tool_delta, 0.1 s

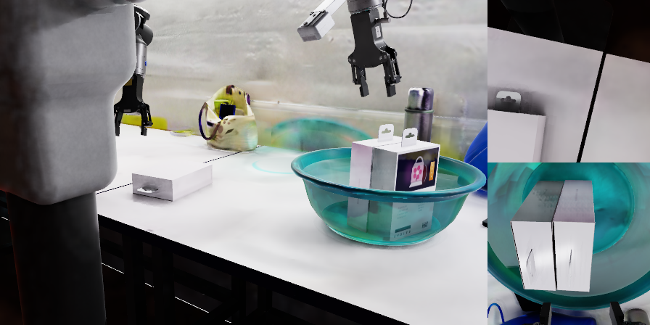R 242 71 827, 26 96 8, -52 7 85, 54. L -280 199 1102, -3 94 -34, -93 9 35, 69. Camera 333, 0 25 97, 100 0 0

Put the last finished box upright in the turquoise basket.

L522464522493495504501
